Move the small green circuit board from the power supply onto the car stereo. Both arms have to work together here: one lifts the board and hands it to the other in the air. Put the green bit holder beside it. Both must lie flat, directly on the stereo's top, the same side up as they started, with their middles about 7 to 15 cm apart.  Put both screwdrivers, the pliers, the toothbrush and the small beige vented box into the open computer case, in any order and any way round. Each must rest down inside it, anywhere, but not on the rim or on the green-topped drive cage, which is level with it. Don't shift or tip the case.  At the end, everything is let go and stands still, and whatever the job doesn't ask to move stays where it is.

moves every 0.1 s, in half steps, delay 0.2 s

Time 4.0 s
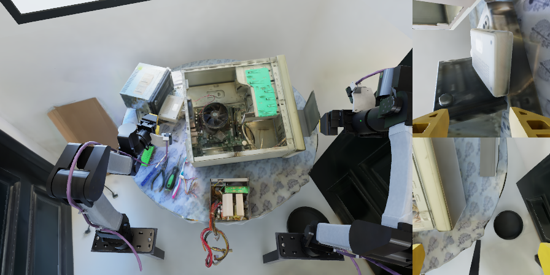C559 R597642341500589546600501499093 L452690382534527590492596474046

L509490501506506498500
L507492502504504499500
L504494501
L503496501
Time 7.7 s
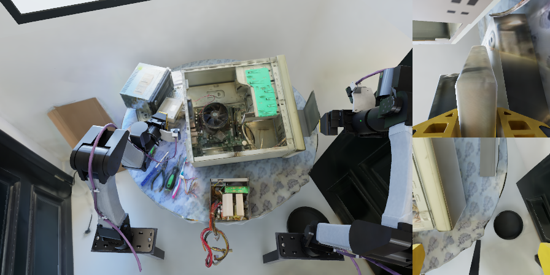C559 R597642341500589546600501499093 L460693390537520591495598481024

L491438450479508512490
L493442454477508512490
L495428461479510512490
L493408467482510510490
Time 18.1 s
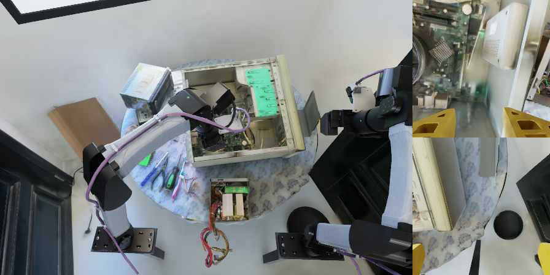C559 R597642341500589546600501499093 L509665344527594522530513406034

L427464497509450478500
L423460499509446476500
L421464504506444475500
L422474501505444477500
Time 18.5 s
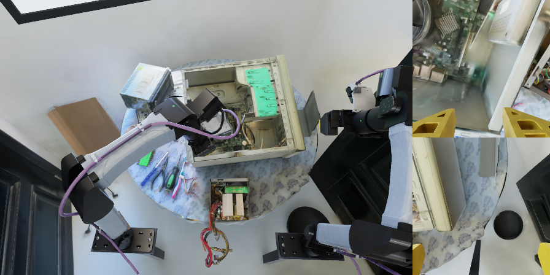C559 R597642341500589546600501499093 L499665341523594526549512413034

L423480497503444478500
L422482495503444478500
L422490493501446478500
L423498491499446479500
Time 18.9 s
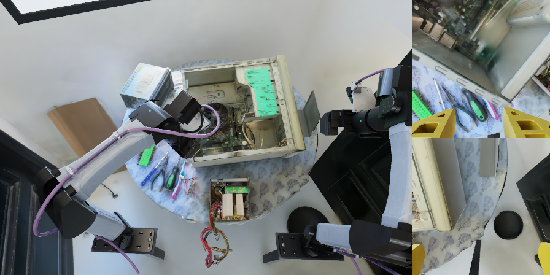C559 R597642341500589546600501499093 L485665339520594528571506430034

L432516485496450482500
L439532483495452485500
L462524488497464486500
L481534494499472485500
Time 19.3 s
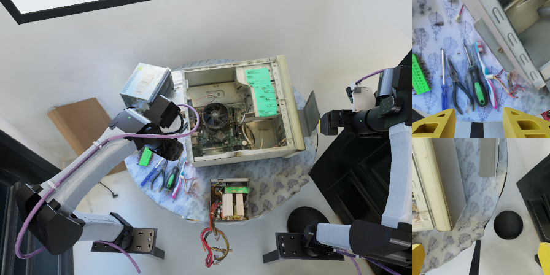C559 R597642341500589546600501499093 L471669337515595528588500452034

L493542498502478487500
L494560496500478487500
L502536506504482488500
L510536511506486487500
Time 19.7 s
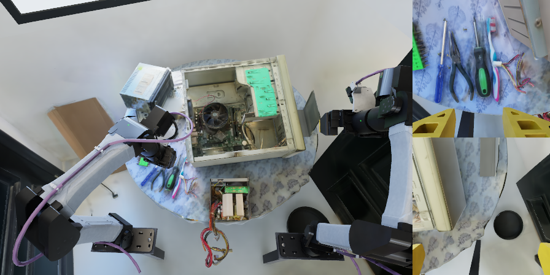C559 R597642341500589546600501499093 L465679333509597521594498466034

L518542515508488487500
L516556509503490490500
L516554509503492490500
L520532514505494490500
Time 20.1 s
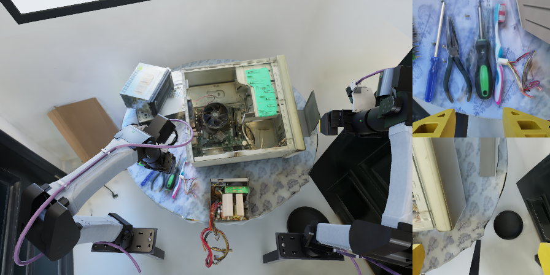C559 R597642341500589546600501499093 L464687331508598517596497473034

L518526515507494489500
L518522515507496489500
L516526509506496492500
L515522507506498492500
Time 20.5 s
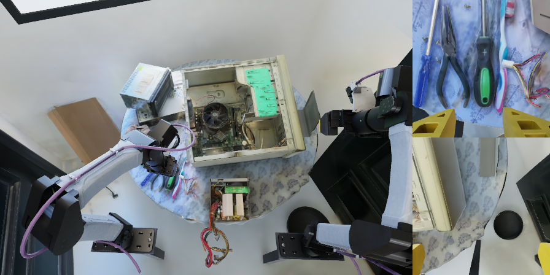C559 R597642341500589546600501499093 L464694331507599515597497477034

L514518510506498492500
L514518510506498492500
L515518507506498492500
L513518506506498492500
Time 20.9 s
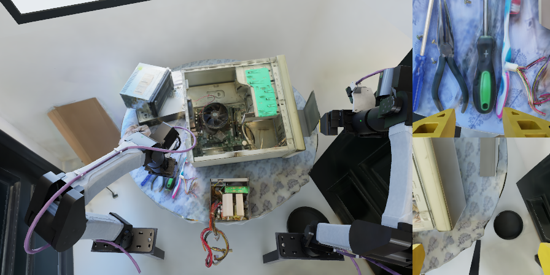C559 R597642341500589546600501499093 L464698331506599514598497479034

L513512506506500492500
L513506508506500492500
L513502508506502492500
L513502508506502494500
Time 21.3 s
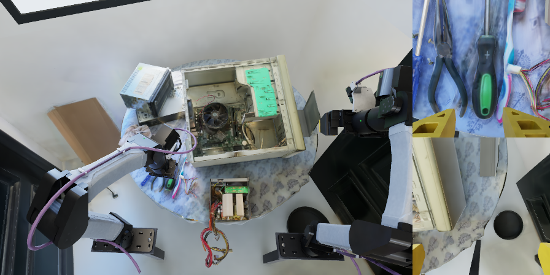C559 R597642341500589546600501499093 L464700331506599513598497481034

L513500508508502493500
L513500508508502493500
L511498507506500494500
L508496506504500494500
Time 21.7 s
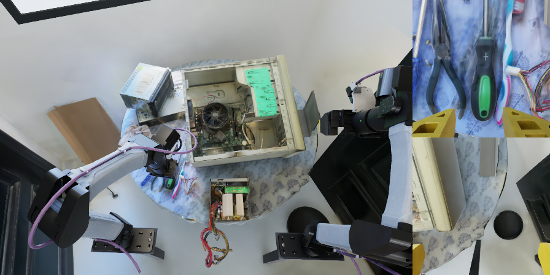C559 R597642341500589546600501499093 L465701331507599513598496480034

L506494504505500496500
L503496501
L500496500
L500494500
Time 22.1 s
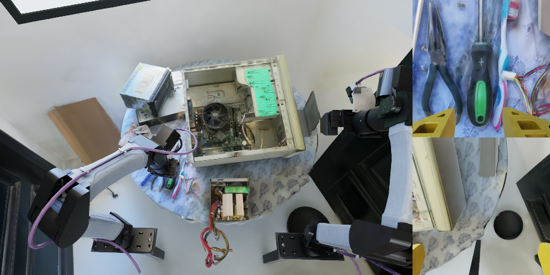C559 R597642341500589546600501499093 L466701332508599515598495480034

L500494500
L500496500
hold
hold
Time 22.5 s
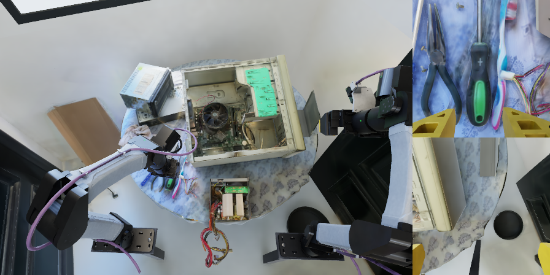C559 R597642341500589546600501499093 L466701332509598516598494480034

hold
L498522494498502501507
L500546487498504501507
L500556487498506501506
L504554492500506500500
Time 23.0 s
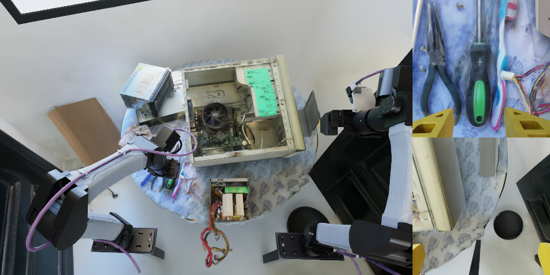C559 R597642341500589546600501499093 L466702332509598516598494480039

L508546506
L509546508
L506540506
L504534505
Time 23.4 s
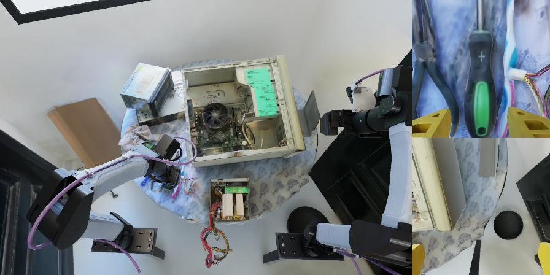C559 R597642341500589546600501499093 L465709329509598515597494479042

L503524503
L503518501
L500516500
L499516498
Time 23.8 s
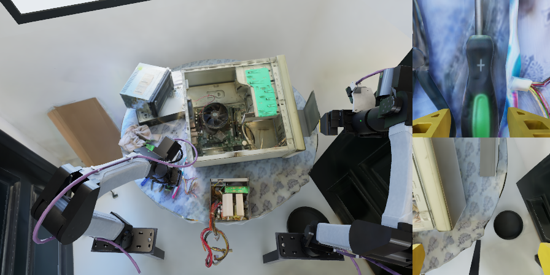C559 R597642341500589546600501499093 L466712330510598517597493478042

L499516496495502504494
L499516496495502504494
L499512496497502503488
L499506498498502501488
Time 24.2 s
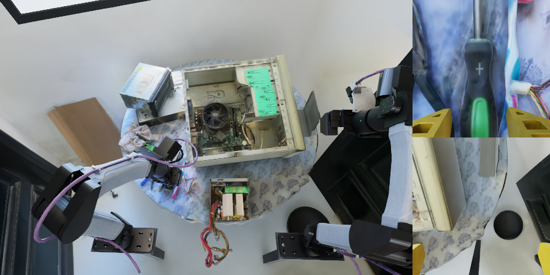C559 R597642341500589546600501499093 L466713330510598516597494478039

L500502500500502500488
L500502500500502500488
L500502500500502500494
L498502501500502500494
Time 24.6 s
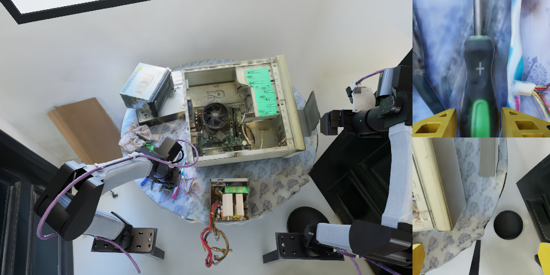C559 R597642341500589546600501499093 L466714330510598515597494478032

L498478501500500500494
L500454500500500500504
L500424500
L501394504
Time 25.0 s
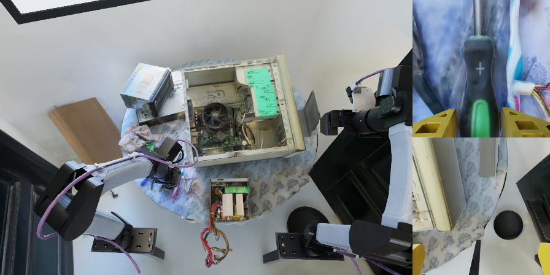C559 R597642341500589546600501499093 L466714330510598515597494477032

L499368509511498496500
L493360504516498497500
L484356501518496498500
L482352502520496497500
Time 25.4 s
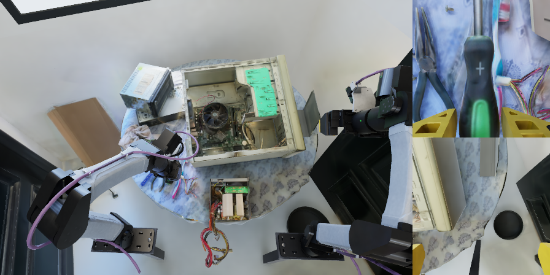C559 R597642341500589546600501499093 L468701333512597519597493477032

L479352505521502499500
L476352504520510502500
L475368502516518503500
L474384498510524505500
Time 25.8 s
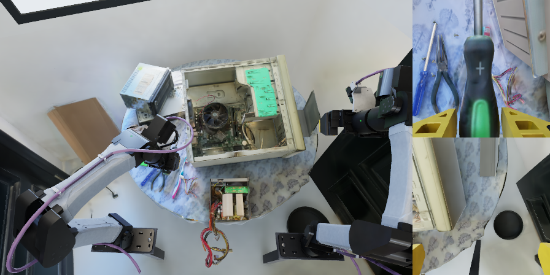C559 R597642341500589546600501499093 L469681335517594528596490474032

L471422491506518504500
L478452484501512504500
L483476481499506503500
L488476485
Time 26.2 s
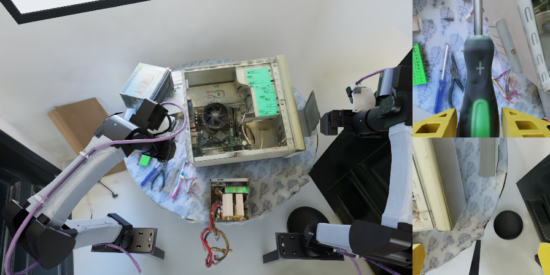C559 R597642341500589546600501499093 L468666337519593533593493465032

L490474491
L491474492
L494474494
L495476498
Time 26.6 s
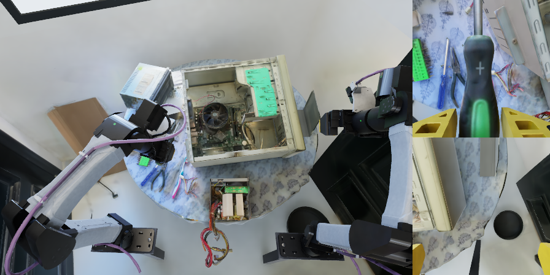C559 R597642341500589546600501499093 L466667336518594530593495463032

L497484497
L500494500
hold
hold
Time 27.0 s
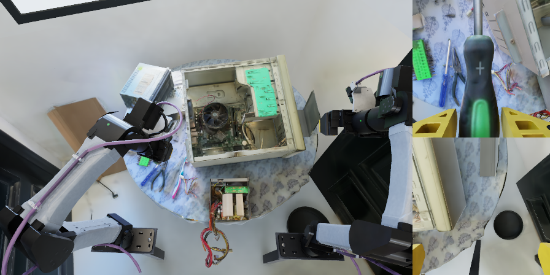C559 R597642341500589546600501499093 L466663335519593532593494463032

hold
L529496509503512503500
L558492516507524508500
L581490525510536511500
L591498530512540515500
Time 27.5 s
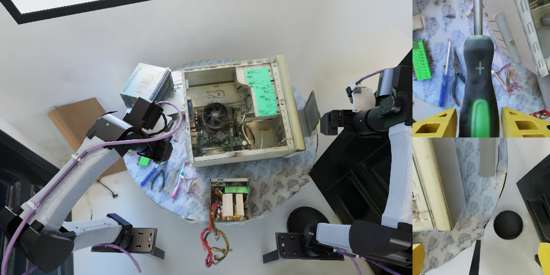C559 R597642341500589546600501499093 L467662335520592533592494461032

L562504532512528515500
L563498536515530514500
L571494539520532514500
L565494537517528513500
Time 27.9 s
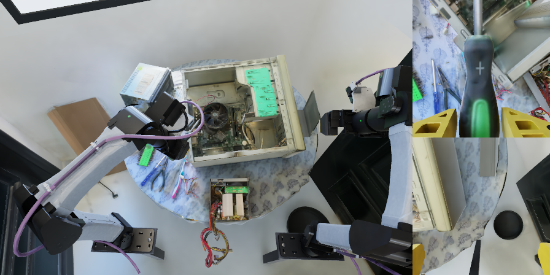C559 R597642341500589546600501499093 L480661336523593530583498444032

L572500537517530513500
L575498540519532512500
L565498537517528511500
L574502538517532513500
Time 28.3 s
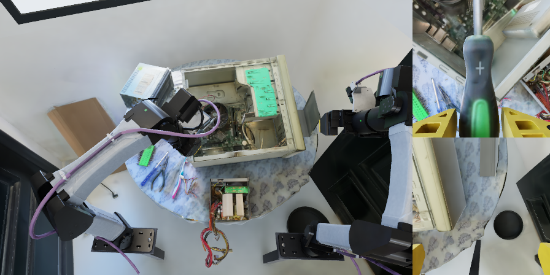C559 R597642341500589546600501499093 L490659339524592532573505432032

L577504541518536515500
L562508534515530514500
L555526532514534516500
L550538534513536519500
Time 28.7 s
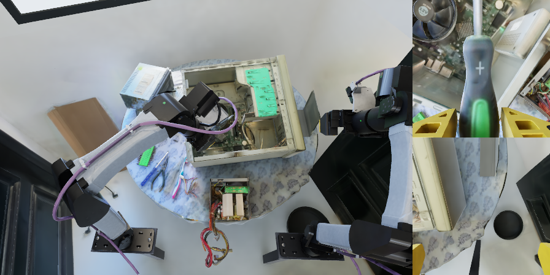C559 R597642341500589546600501499093 L501657343526591533560511421032

L548558543512542521500
L545580544510548524500
L529594543508546523500
L521602542507546521500
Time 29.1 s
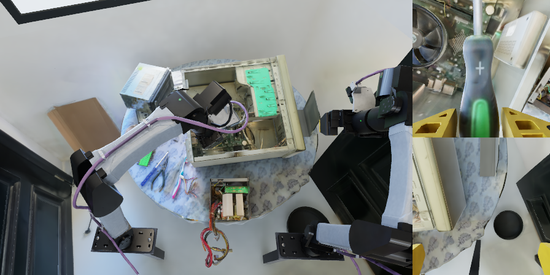C559 R597642341500589546600501499093 L507661346524592531544518412032

L512596534504538518500
L508604535501530515500
L510606537502526512500
L511602532501522508500
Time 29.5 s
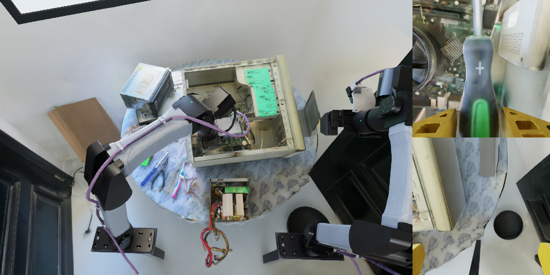C559 R597642341500589546600501499093 L508672350521594528523523406032

L510604530500516506500
L512598528501510502500
L511594526
L512580521
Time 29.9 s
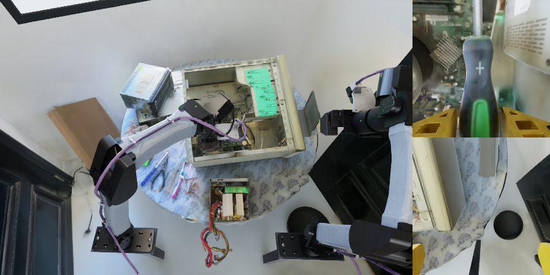C559 R597642341500589546600501499093 L508684353519595526513524404032

L511570520
L508564518
L505564515
L504566511
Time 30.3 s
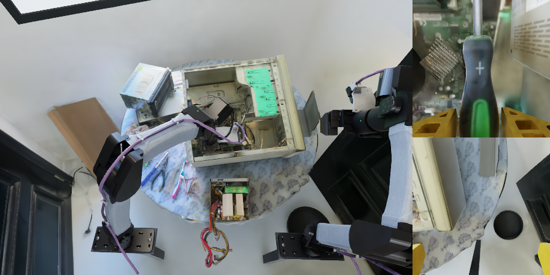C559 R597642341500589546600501499093 L509691356520594527512525404032

L503564509
L503558508
L502556506
L500556506
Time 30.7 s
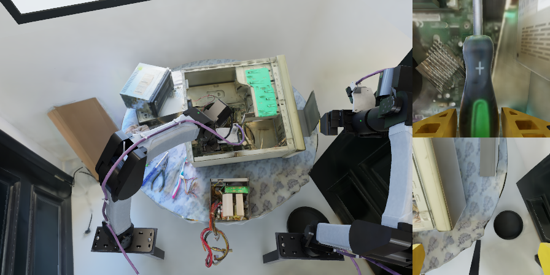C559 R597642341500589546600501499093 L509694357520594527512525404032

L500558506
L499556504
L499550503
L500546500
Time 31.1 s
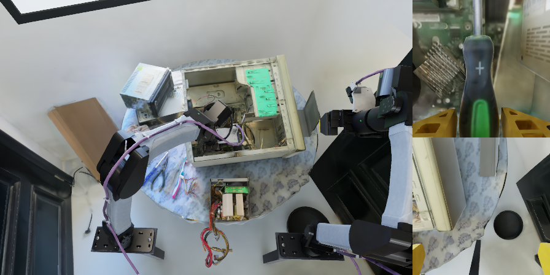C559 R597642341500589546600501499093 L509696358521594528512526404032

L499544498
L499544498495500504514
L497544499495500504510
L497538497495500504505
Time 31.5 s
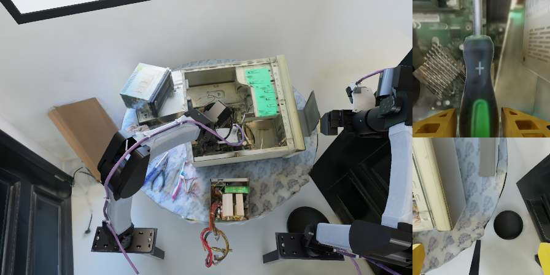C559 R597642341500589546600501499093 L509697359521594528512526404034

L497526497
L497512499
hold
hold
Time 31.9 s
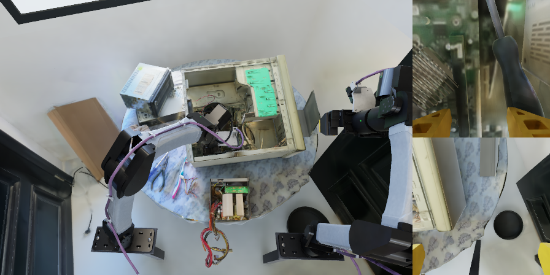C559 R597642341500589546600501499093 L509702358519595526512524404042

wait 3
L498470488
L497440480
L496404470
L498368463501498497500
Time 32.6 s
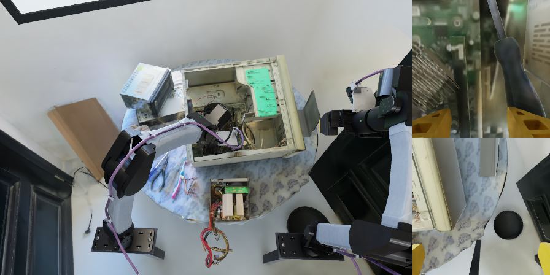C559 R597642341500589546600501499093 L509702358519595526512524404042

L497338461506484487500
L496362463506484487500
L490364459506474485500
L484372459503464484500
